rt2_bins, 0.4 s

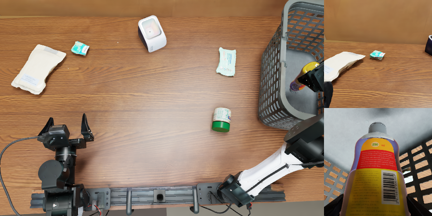R 361 -525 211, 37 12 -92, -53 84 -11, 56. L 244 259 190, 99 6 -9, 6 -100 3, 98. Camera 50 -2 903, 30 -4 -95, -5 -100 3

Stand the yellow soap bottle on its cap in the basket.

0 126 123 109 142 132 125 215 128 128 128 128 128 128 1
